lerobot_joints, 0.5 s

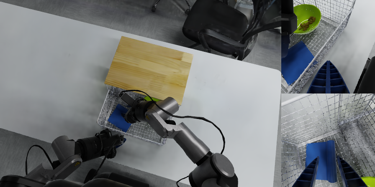R joints -51 -21 54 -75 116 -55 69, 377 96 80, 7 58 -81, 94 -32 -14, 44. L joints 19 34 -26 -131 -145 -50 -59, 237 66 96, 40 -58 -71, -83 -56 0, 0. Camera 185 -32 1054, 29 8 -95, 27 -96 0
{"right_j1.pos": -51.4, "right_j2.pos": -21.3, "right_j3.pos": 53.8, "right_j4.pos": -75.2, "right_j5.pos": 115.5, "right_j6.pos": -54.9, "right_j7.pos": 68.7, "right_grip.pos": 43, "left_j1.pos": 18.5, "left_j2.pos": 33.8, "left_j3.pos": -25.5, "left_j4.pos": -130.5, "left_j5.pos": -145.0, "left_j6.pos": -50.2, "left_j7.pos": -59.5, "left_grip.pos": 0}

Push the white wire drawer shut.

{"right_j1.pos": -52.5, "right_j2.pos": -36.4, "right_j3.pos": 47.3, "right_j4.pos": -100.6, "right_j5.pos": 111.4, "right_j6.pos": -66.7, "right_j7.pos": 80.4, "right_grip.pos": 43, "left_j1.pos": 17.8, "left_j2.pos": 33.0, "left_j3.pos": -25.3, "left_j4.pos": -130.1, "left_j5.pos": -145.6, "left_j6.pos": -50.6, "left_j7.pos": -60.4, "left_grip.pos": 0}
